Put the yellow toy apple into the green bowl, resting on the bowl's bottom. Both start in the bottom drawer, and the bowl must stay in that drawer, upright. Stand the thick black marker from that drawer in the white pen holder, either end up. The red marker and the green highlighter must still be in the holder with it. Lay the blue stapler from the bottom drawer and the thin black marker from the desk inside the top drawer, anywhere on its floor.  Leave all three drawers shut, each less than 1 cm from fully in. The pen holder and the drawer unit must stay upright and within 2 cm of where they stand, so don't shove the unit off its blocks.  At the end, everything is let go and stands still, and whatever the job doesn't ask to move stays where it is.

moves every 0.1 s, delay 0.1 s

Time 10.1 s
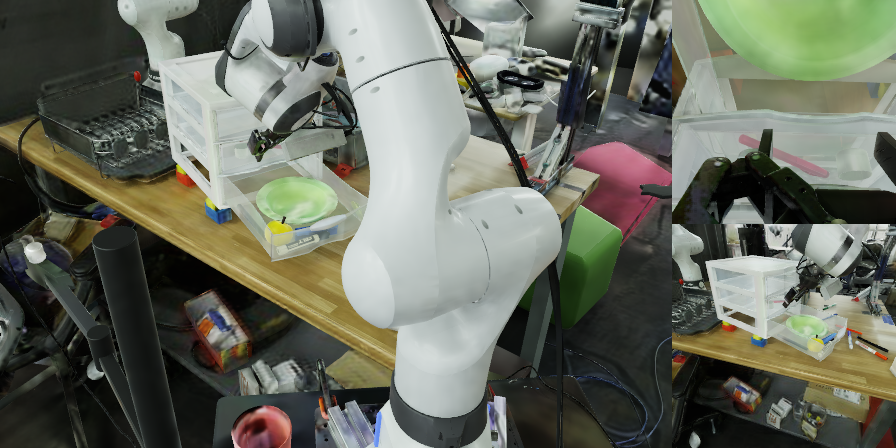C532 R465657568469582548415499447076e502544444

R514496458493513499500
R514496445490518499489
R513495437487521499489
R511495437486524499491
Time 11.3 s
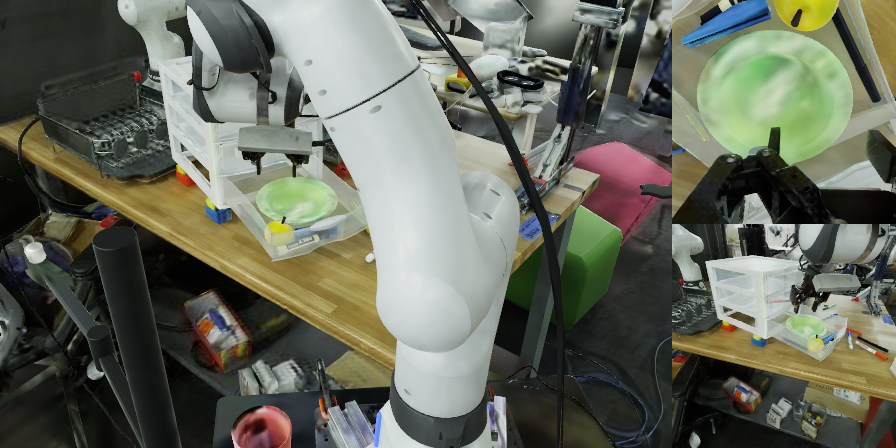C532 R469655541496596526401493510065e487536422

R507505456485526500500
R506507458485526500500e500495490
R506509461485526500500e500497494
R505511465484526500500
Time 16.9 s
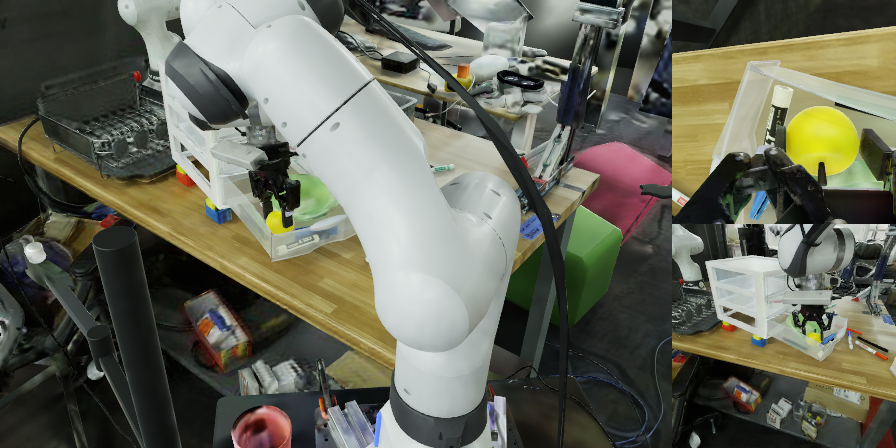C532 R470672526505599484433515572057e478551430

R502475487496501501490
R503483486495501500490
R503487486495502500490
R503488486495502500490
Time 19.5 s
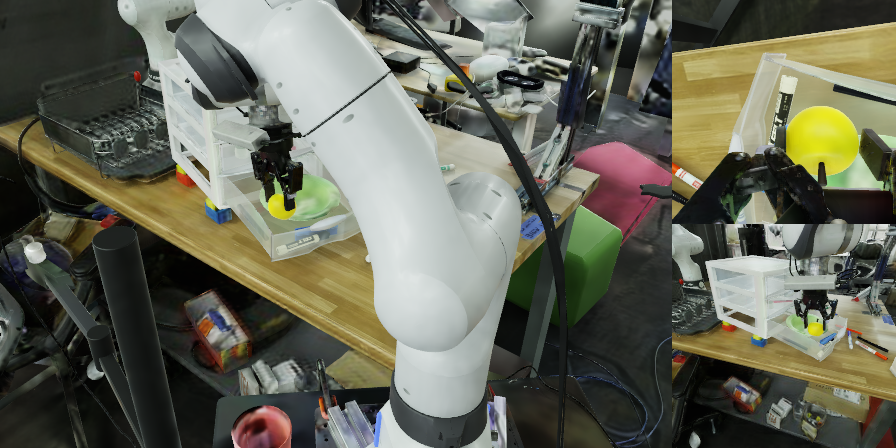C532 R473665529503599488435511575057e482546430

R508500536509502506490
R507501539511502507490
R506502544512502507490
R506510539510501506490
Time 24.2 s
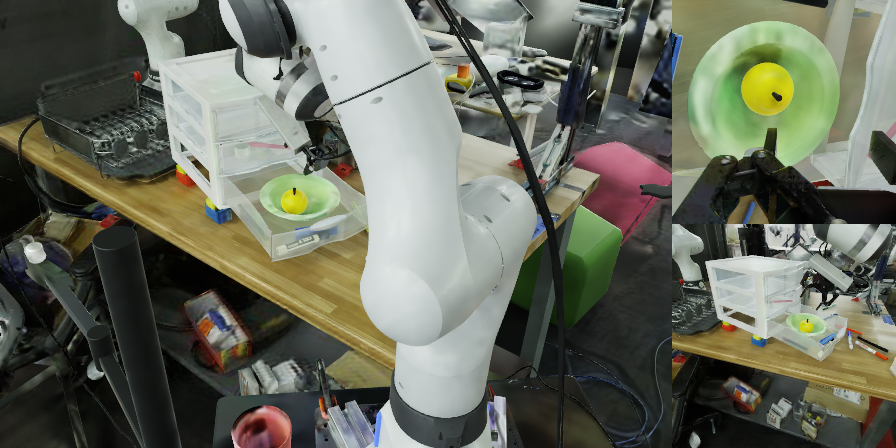C532 R479652554470586541447450568070e496535430

R499462484520498517460
R497460488520498516462
R496460491521498516472
R491461494521497517480e530480483
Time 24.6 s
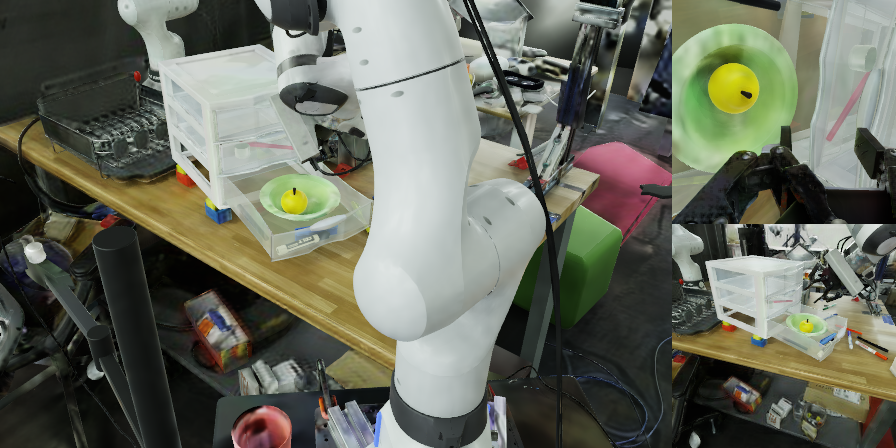C532 R479642553456567560460426554041e506529428

R490462496522497517489
R490462499522498517500
R489463501522498517500
R488471501518498514500
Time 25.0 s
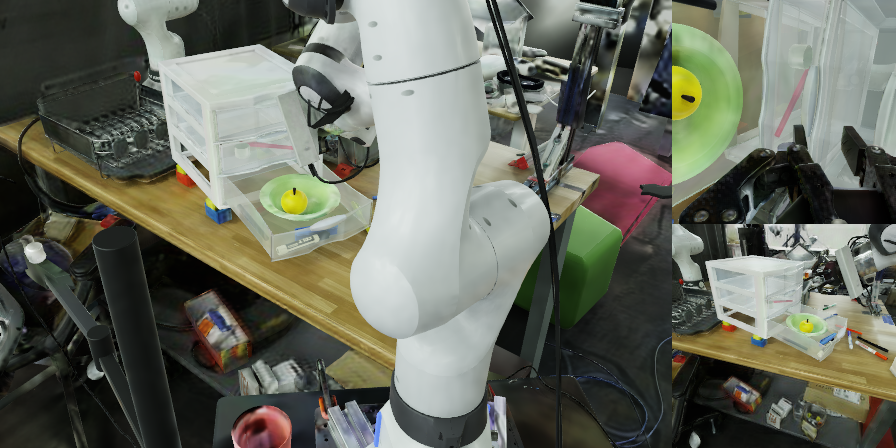C532 R476632557446544572473410535030e510526426

R489480501513498511500
R491487500509499508500
R492491500507499506500
R492495501506499505500
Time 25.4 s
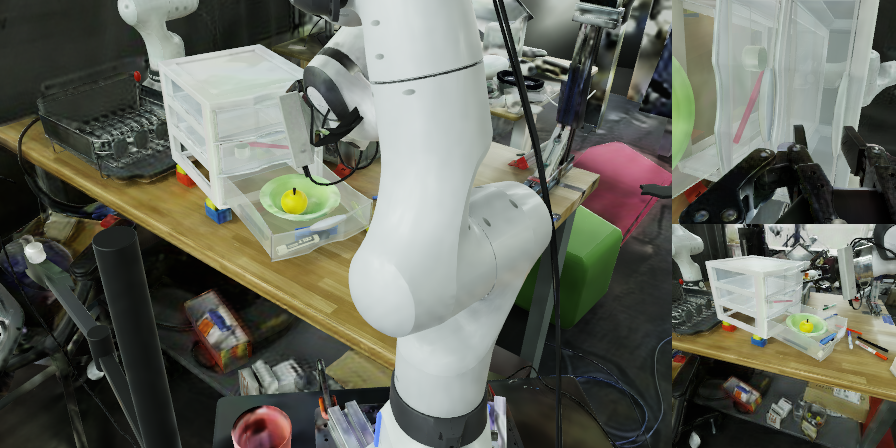C532 R473627559443531576481405524030e511526426

R493498501505499504500
R494500502505499504500
R494500503505499504500
R495501501503499503500
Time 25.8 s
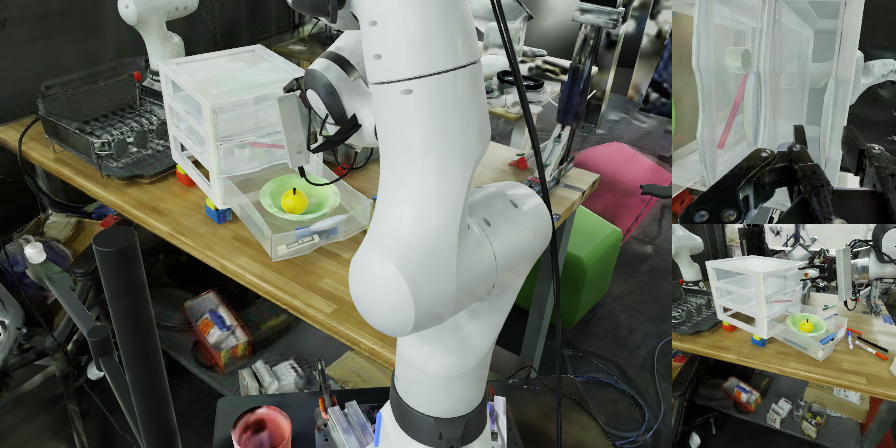C532 R471625561442524578485403518030e511527427

R496502500502499502500
R497501498
R497500498
R497500498
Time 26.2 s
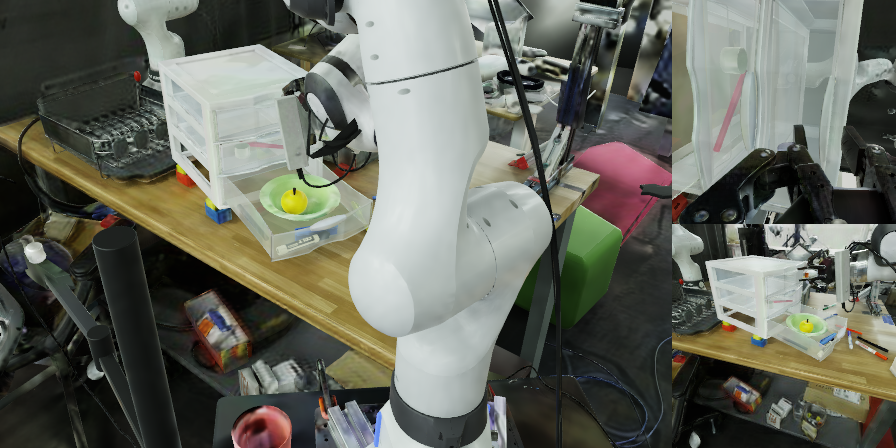C532 R471626561442522578486402517030e510528428

R498500498
R498501498
R499501498
R500501498
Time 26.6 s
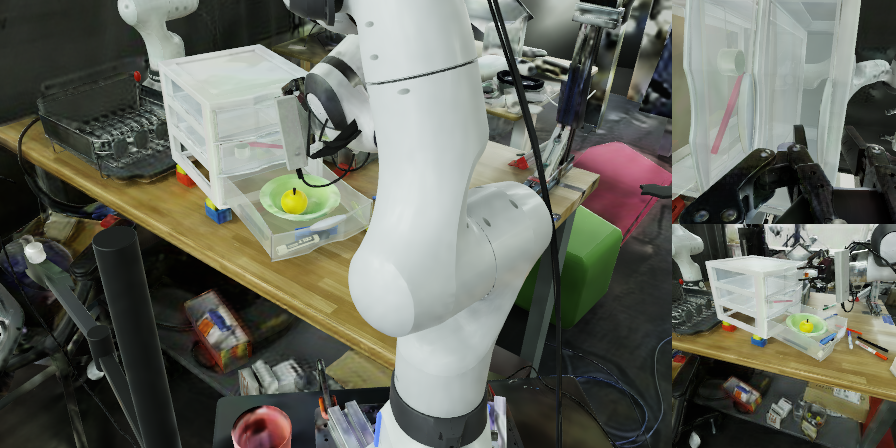C532 R470626561441521578487402517030e510528428

R500501498
R500500498
R500500498
R500500498
R500500498
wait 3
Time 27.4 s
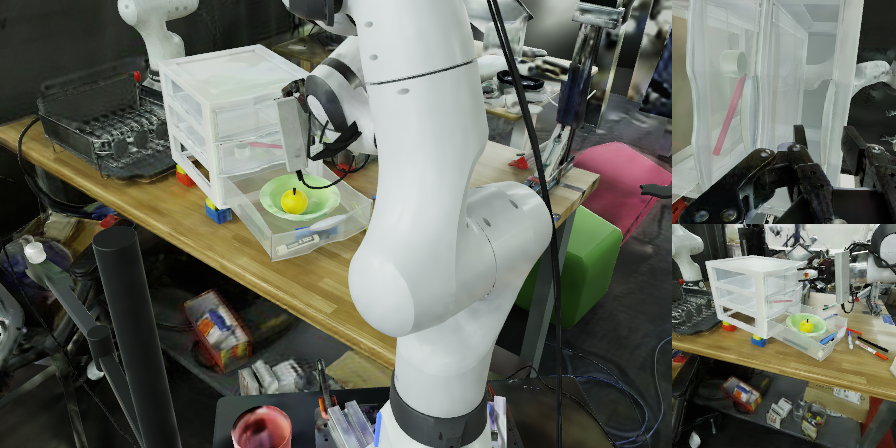C532 R470626561441521578487402517030e510528428

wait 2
R496498507
R491498515
R489498518
R488500521
R489504521
R490506520
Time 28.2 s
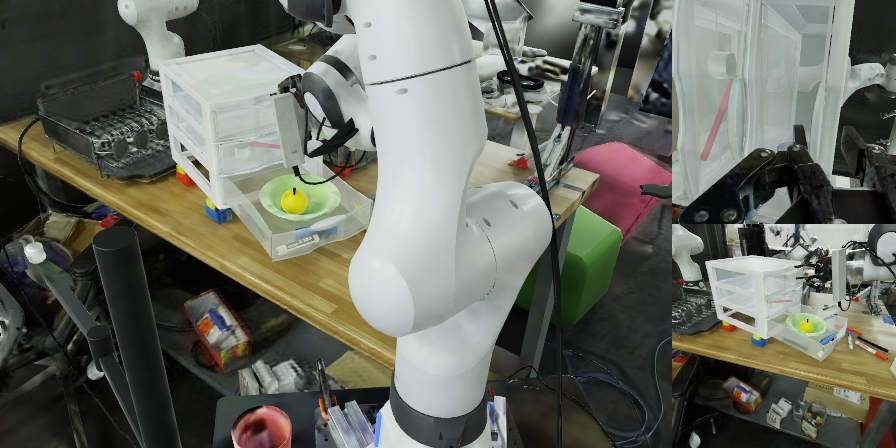C532 R468624564440519577487402514030e509529429

R493507517
R496507514
R498506511497501500500
R499506509497501500500
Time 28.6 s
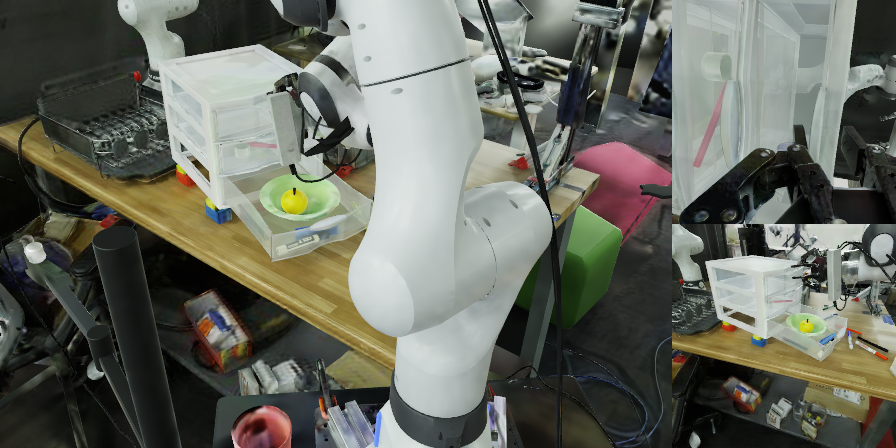C532 R466624566439519577487402514030e508530431

R499505509497501500470
R499505507498501499470
R498504505498501499472
R499503503499500500481
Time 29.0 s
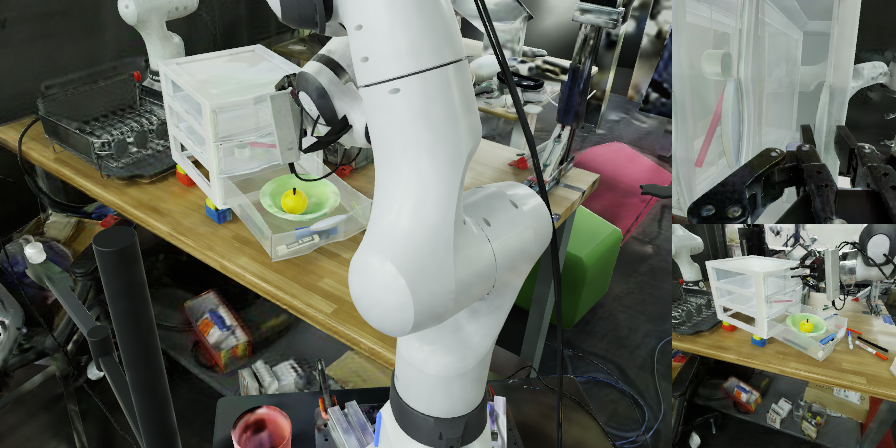C532 R466626568440521578487402516010e507531432

R499500501500500500490
R499500501500500500490
R499500501500500500490
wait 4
R502500497
R505500492
R511500482
R517500473
R521500467
R520500467
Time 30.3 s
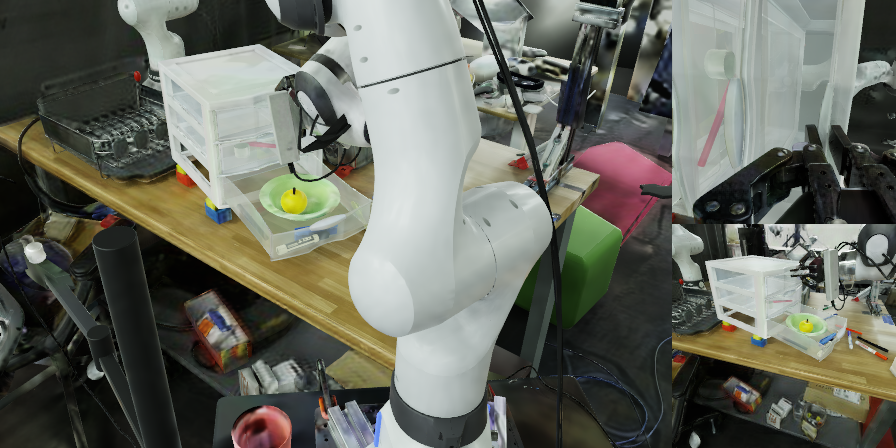C532 R467626567441521578487402517010e507531431

R521500466
R521500466
R521500467
R520500468
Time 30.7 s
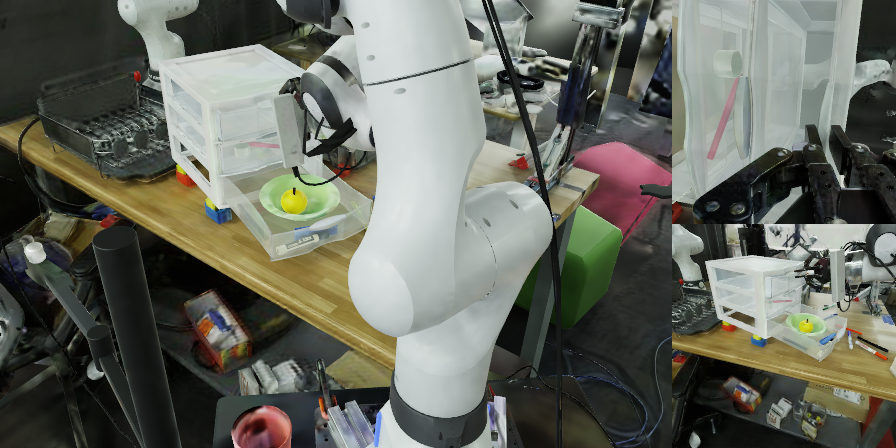C532 R469626563441521578487402517010e509529429

R519500469
R519500470
R518500471
R518500472
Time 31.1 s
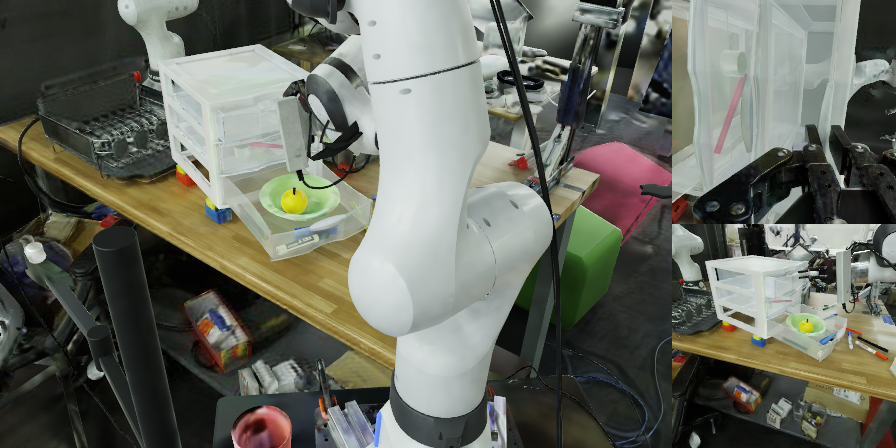C532 R471626559441521578487402517010e511527427

R517500474
R515500476
R514500478
R513500480
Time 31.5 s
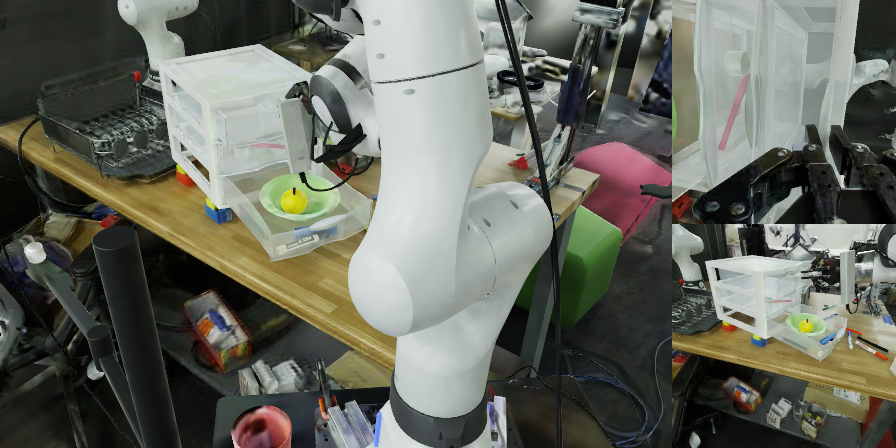C532 R472626558441521578487402517010e512526426

R512500481
R512500481
R511500483
R508500486
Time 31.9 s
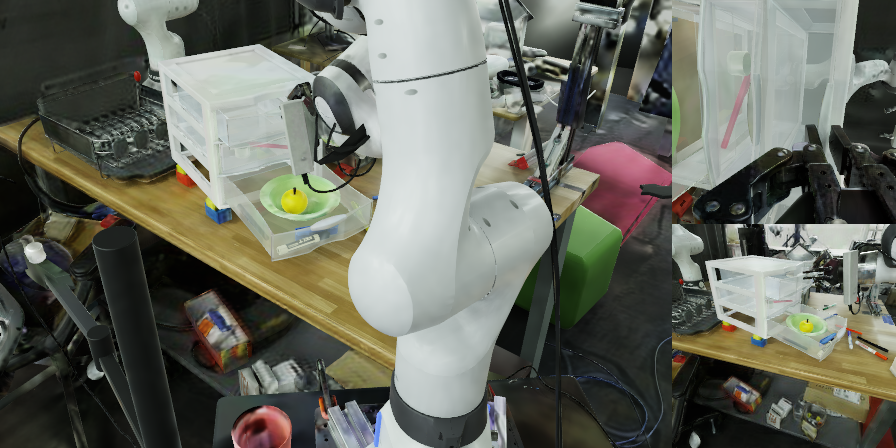C532 R474626555441521578487402517010e513525425

R505500490
R502500495
hold
R498500502
